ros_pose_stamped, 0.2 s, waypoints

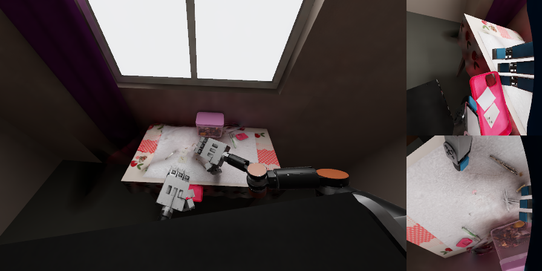R 507 -123 36, 12 -49 -87, -98 -21 -1, 142, tips -103 -34 149, -166 -203 125, -135 -219 125, -104 -235 124. L 375 80 15, 17 35 -92, 97 13 23, 63, tips -101 51 143, -116 141 143, -85 153 141, -46 145 129. Base. Head -8 49. Camera 128 -8 706, 65 -9 -75, -13 -99 0
right_pose: {position: {x: 0.5065, y: -0.1230, z: 0.0357}, orientation: {x: 0.750, y: -0.609, z: 0.206, w: 0.158}}
right_gripper: {position: 0.1416}
right_thumb: {thumb_x: -0.1028, thumb_y: -0.0343, thumb_z: 0.1493}
right_index: {index_x: -0.1657, index_y: -0.2027, index_z: 0.1250}
right_middle: {middle_x: -0.1345, middle_y: -0.2187, middle_z: 0.1250}
right_ring: {ring_x: -0.1044, ring_y: -0.2353, ring_z: 0.1237}
left_pose: {position: {x: 0.3754, y: 0.0798, z: 0.0147}, orientation: {x: -0.632, y: -0.749, z: -0.193, w: 0.048}}
left_gripper: {position: 0.0629}
left_thumb: {thumb_x: -0.1010, thumb_y: 0.0509, thumb_z: 0.1430}
left_index: {index_x: -0.1157, index_y: 0.1415, index_z: 0.1433}
left_middle: {middle_x: -0.0853, middle_y: 0.1528, middle_z: 0.1410}
left_ring: {ring_x: -0.0455, ring_y: 0.1453, ring_z: 0.1288}
base: {forward: 0.0000, left: 0.0000, turn_left: 0.000}
head: {pan: -0.142, tilt: 0.849}

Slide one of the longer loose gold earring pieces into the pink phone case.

right_pose: {position: {x: 0.4797, y: -0.1095, z: 0.0359}, orientation: {x: 0.746, y: -0.611, z: 0.210, w: 0.160}}
right_gripper: {position: 0.1415}
right_thumb: {thumb_x: -0.1016, thumb_y: -0.0337, thumb_z: 0.1495}
right_middle: {middle_x: -0.1347, middle_y: -0.2188, middle_z: 0.1249}
right_ring: {ring_x: -0.1053, ring_y: -0.2368, ring_z: 0.1228}
left_pose: {position: {x: 0.3753, y: 0.0799, z: 0.0157}, orientation: {x: -0.633, y: -0.749, z: -0.191, w: 0.045}}
left_gripper: {position: 0.0612}
left_thumb: {thumb_x: -0.1005, thumb_y: 0.0509, thumb_z: 0.1430}
left_middle: {middle_x: -0.0854, middle_y: 0.1529, middle_z: 0.1410}
left_ring: {ring_x: -0.0446, ring_y: 0.1436, ring_z: 0.1279}
base: {forward: 0.0000, left: 0.0001, turn_left: -0.001}
head: {pan: -0.140, tilt: 0.849}
